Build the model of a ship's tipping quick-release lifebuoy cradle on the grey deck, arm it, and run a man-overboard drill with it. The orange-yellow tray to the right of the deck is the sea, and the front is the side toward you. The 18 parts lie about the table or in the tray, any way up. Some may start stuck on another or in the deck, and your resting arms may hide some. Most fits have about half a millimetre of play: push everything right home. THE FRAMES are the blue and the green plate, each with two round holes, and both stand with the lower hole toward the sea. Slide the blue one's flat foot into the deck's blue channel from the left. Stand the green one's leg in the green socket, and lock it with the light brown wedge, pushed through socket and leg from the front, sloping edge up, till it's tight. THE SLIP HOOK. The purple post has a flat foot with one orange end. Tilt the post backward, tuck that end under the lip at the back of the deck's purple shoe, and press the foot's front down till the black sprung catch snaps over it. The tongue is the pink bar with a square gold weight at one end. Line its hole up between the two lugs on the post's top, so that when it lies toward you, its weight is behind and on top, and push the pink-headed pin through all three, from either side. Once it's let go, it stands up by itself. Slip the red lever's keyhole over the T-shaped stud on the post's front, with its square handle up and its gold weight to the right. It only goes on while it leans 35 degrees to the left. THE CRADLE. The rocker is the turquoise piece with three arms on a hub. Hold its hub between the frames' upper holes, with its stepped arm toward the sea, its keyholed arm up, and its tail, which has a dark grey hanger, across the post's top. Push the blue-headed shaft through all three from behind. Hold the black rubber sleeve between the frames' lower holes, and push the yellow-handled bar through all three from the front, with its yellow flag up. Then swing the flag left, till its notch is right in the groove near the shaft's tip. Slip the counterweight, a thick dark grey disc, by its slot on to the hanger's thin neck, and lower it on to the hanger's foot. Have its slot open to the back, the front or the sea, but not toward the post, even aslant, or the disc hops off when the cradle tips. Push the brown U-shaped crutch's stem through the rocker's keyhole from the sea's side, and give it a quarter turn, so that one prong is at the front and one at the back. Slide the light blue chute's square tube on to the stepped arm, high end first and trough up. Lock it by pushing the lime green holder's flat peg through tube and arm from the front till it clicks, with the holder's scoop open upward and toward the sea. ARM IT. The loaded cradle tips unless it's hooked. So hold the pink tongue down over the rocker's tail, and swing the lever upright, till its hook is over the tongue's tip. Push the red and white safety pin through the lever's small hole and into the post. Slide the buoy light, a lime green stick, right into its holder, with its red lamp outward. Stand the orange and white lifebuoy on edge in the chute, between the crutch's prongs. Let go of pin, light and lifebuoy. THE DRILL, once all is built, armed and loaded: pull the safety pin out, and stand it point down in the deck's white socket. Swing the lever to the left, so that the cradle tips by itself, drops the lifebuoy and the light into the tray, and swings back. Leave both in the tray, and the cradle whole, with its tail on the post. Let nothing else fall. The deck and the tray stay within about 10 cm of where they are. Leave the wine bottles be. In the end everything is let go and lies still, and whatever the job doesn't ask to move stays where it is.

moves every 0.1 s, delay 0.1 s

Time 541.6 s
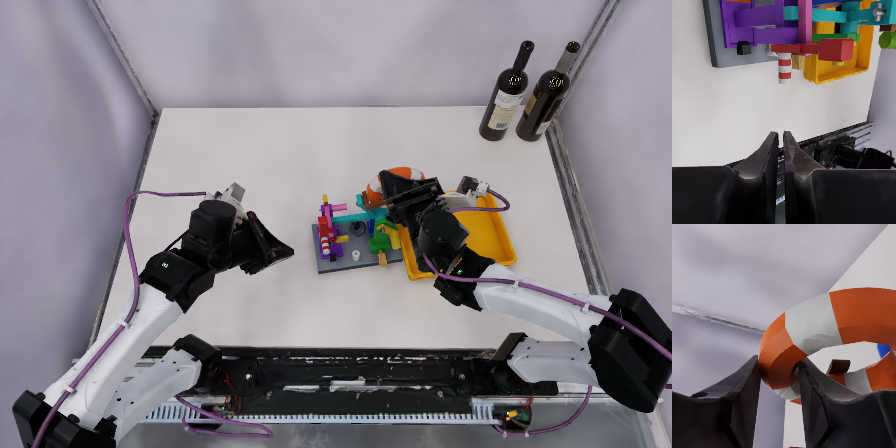C560 R527676382485501599539592505028 L475695348556559558569428506000

R498504500
R498504500
R498504500
R499503501
R498504500
R498503500
R499503501
R499503501
R499503501
R499503501
R499503500
R499503500
hold
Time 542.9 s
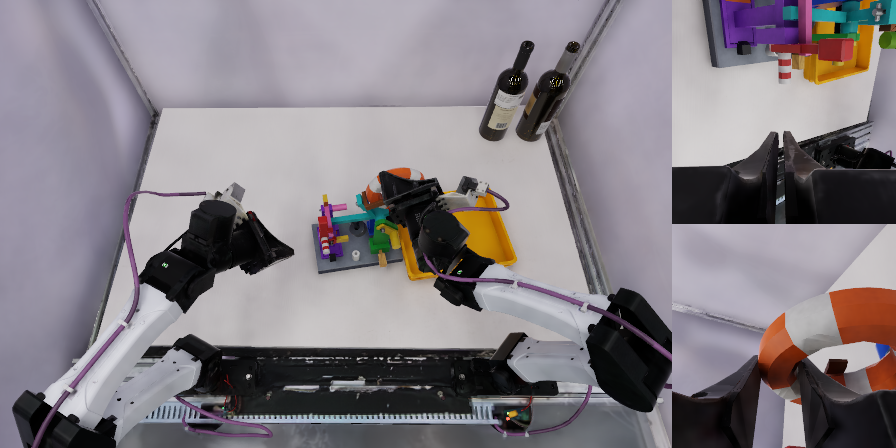C560 R527676382485501599539592505028 L475695348556559558569428506000

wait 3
R500501500500500499514
R500500500500500499514
R500501500500500499514
R500503500
R500505500
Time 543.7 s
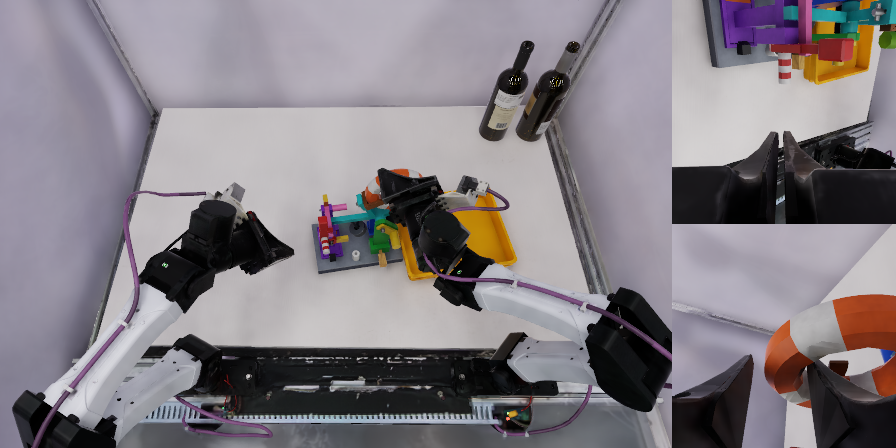C560 R527675382484499599538592507041 L475695348556559558569428506000

R500505500
R500504500
R500504500
R500504500
R500504500
R500503500
R500502500
hold
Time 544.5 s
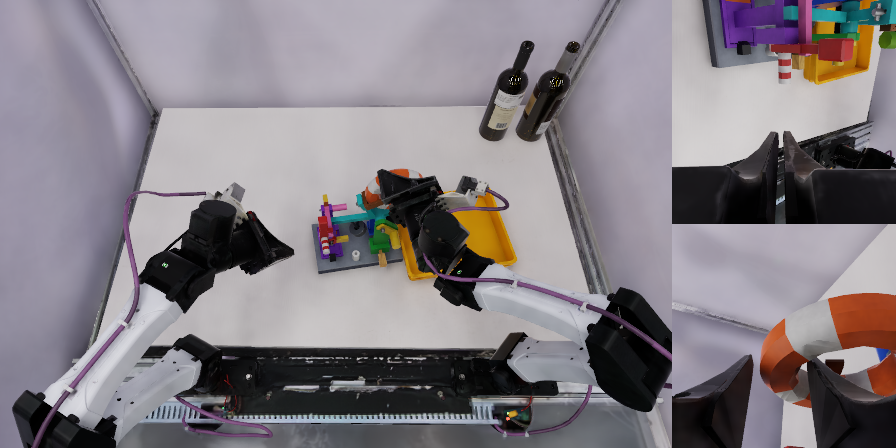C560 R527676382484501599540592505041 L475695348556559558569428506000

hold
hold
hold
R502498493 L500500500500500500529
R503498486 L500500500500500500529
R506497481 L500500500499500500525
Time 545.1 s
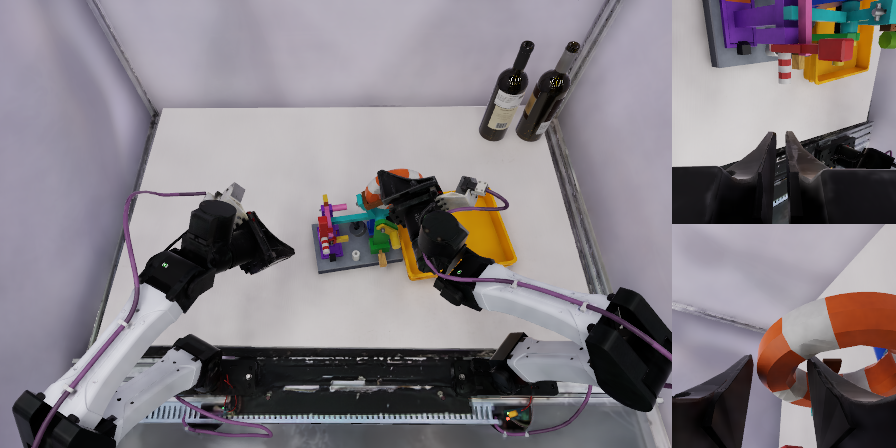C560 R527677382484501599540591505041 L475695348556559558569428506027

R510496477 L501501500499500501500
R512496476 L504504501496498507500
R514498477 L507507502494497512500
R515497475498502498500 L513513504491493524500
R516495474498502497500 L514520506490489534500
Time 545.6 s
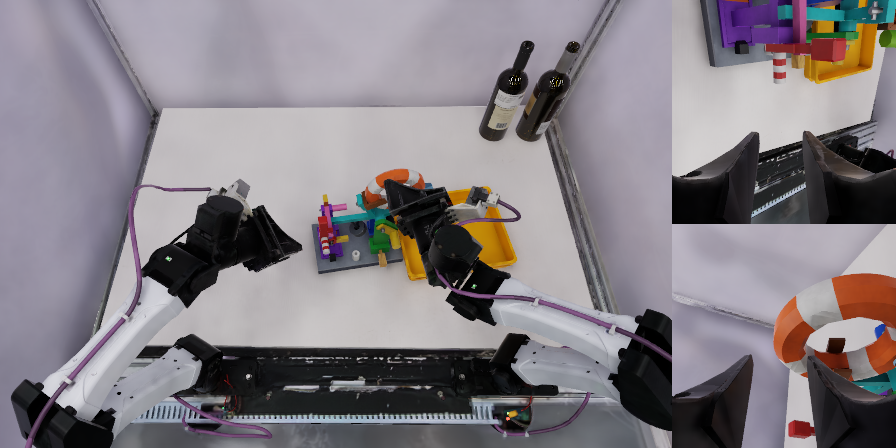C560 R530673373483499598538592507041 L478694348552565556574433507028

R517491481496503493500 L515521506496487543500
R518489491495504489500 L511520506503486548500
R528501510489507478500 L506517504512488548500
R536509523486508470500 L503506504520491546500
R547521525481507466500 L498504508523493538500
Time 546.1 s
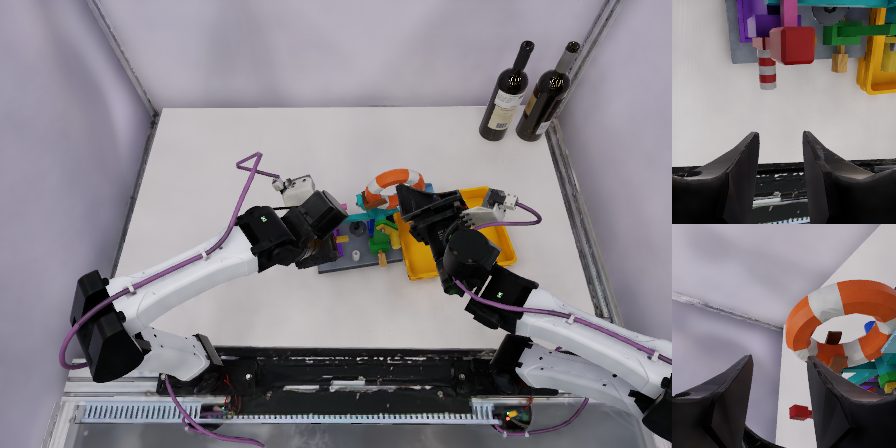C560 R538667371488506599550587501041 L493700348514581556597477509028

R548532520477504465500 L495505511523495531500
R545535507473500468500 L483507514517495520500
R545532499472499472500 L478506515511494511500
R549530489469498475500 L480502513507495506500
R554528482467498478500 L482503508505496505500
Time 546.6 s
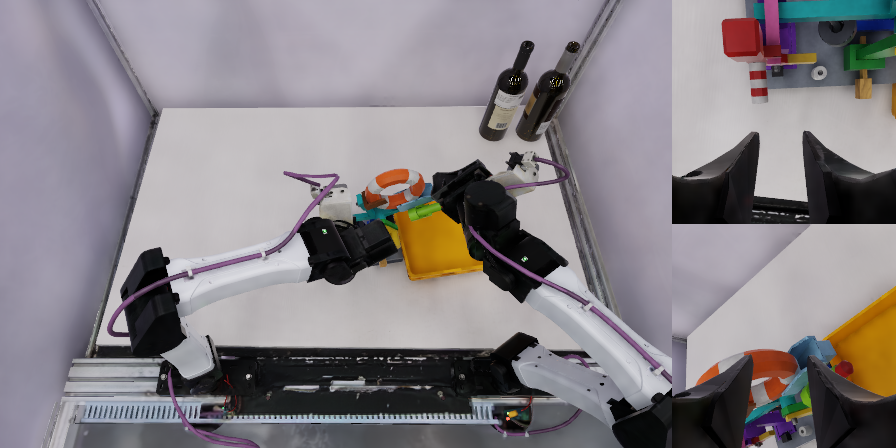C560 R559675377504535594576560474041 L495702350497573568600497508028

R555529473464498481500 L483503506504497505500
R554531465463498484500 L483504504504497505500
R537532468470497490500 L483504504503497505500
R522533475477496495500 L483503503503497505500
R505525486487495498500 L485501503503498504500
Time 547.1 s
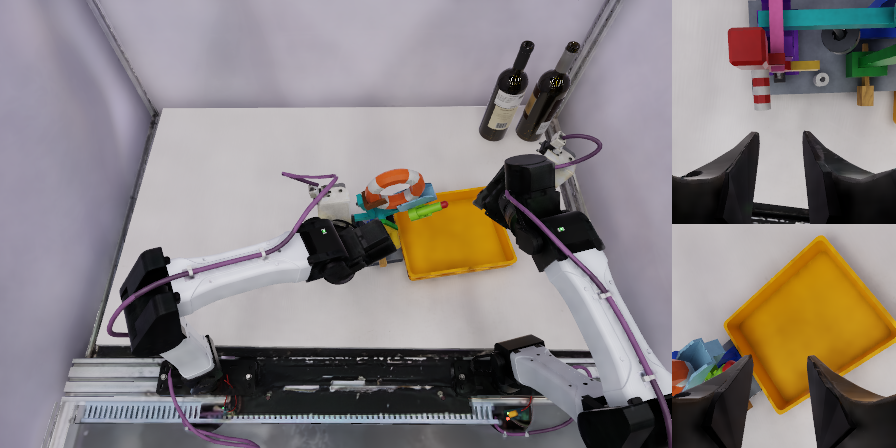C560 R579684369515565575583533454041 L493703351495572569600498510028

R498518497495496500500 L490500502502498503500
R497513501 L493500501
R498508502 L497500500
R499501504 L498501499
R499499505 L499502498
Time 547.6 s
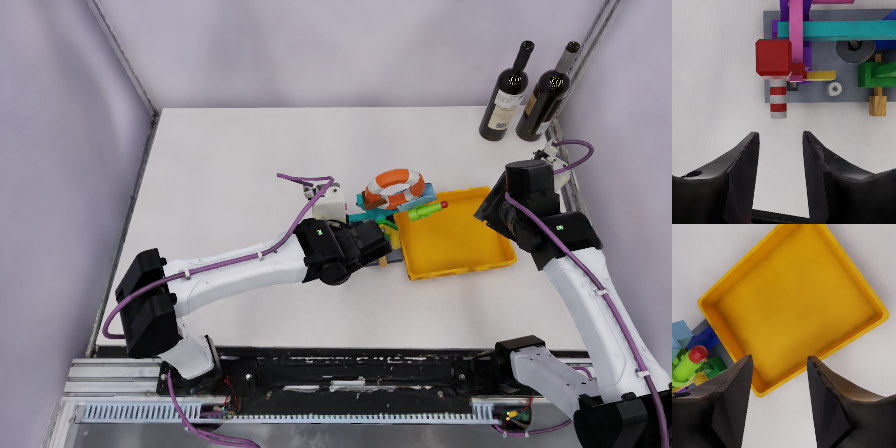C560 R578689367512569571585530456041 L491702352493570571599499511028

R500499505 L500501499
R500499505
R500500504
R500501502 L502501500
L502501500
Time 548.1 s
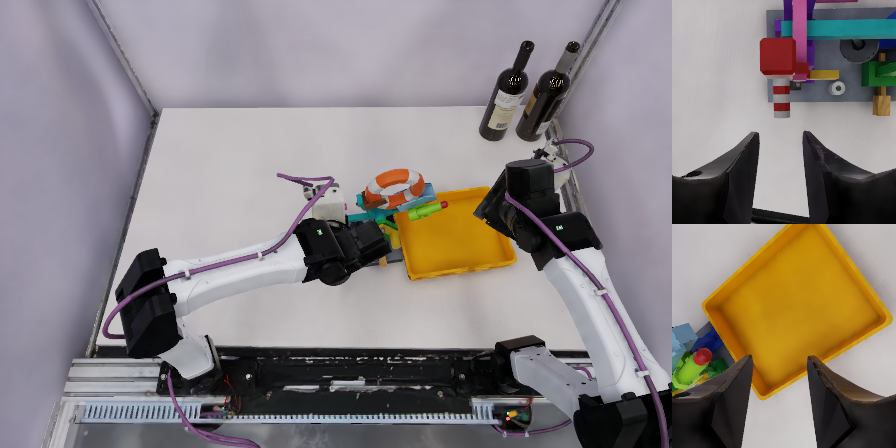C560 R578688368512568572585531456041 L490702352492570571599500511028

L502501500
L502501500
L502501500
hold
L501503501
L500504502
L499511506500499500500
L500517508
L500524510
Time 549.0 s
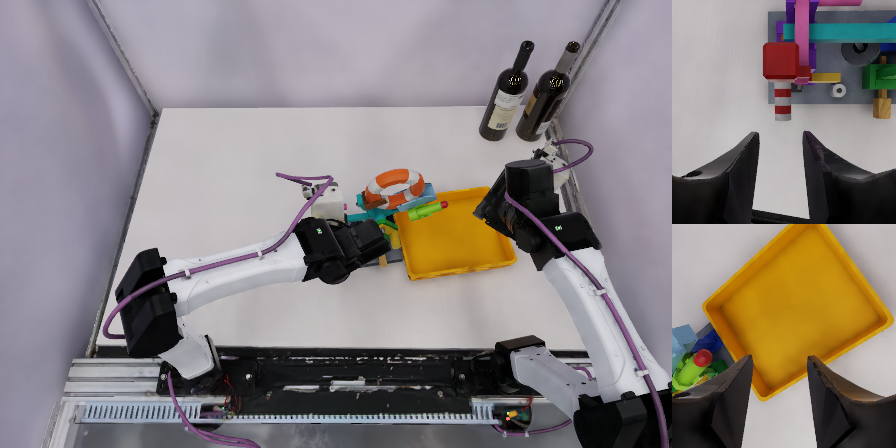C560 R578689369512568572584531457041 L490703353491570571599500513028

L500527511
L502522510
L503515508
L505509504
L504507501
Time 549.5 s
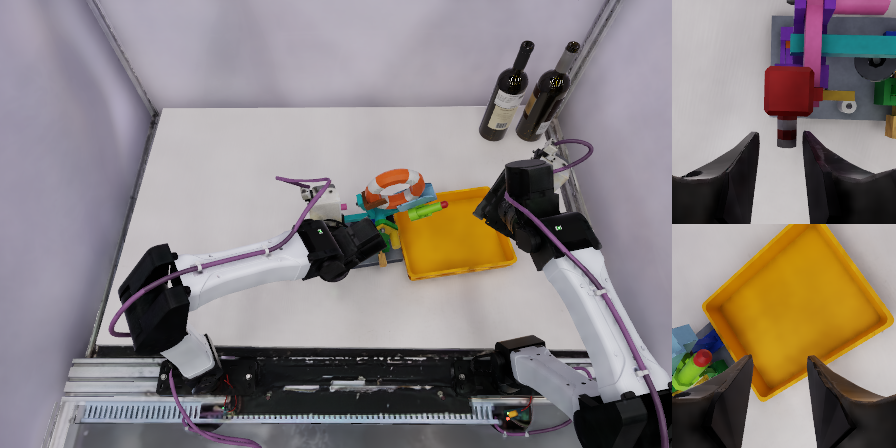C560 R578689369512568572584531457041 L489710357490570571599500515028

L503506500
L502506499
L501506499
L501506499
L501506499
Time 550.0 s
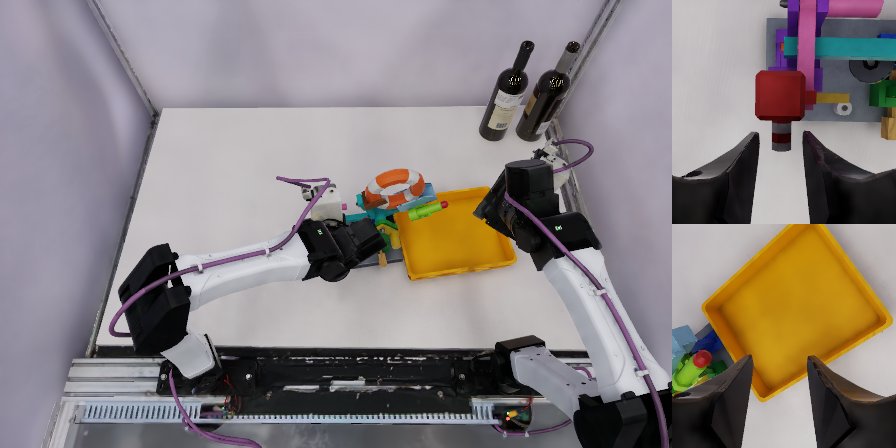C560 R578688369512568572584531456041 L489710357490569571599500514028

L501504499
L501502499
hold
hold
hold
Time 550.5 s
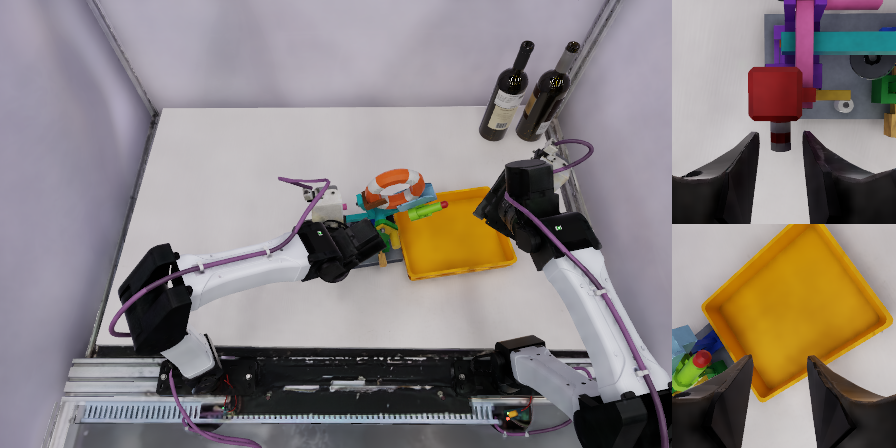C560 R578688369512568572584531456041 L490711357491570571599500512028

L500500500500499499471
L500500500500499499471
L500500500500499500482
L500500500500499500488
L500500500500499500488
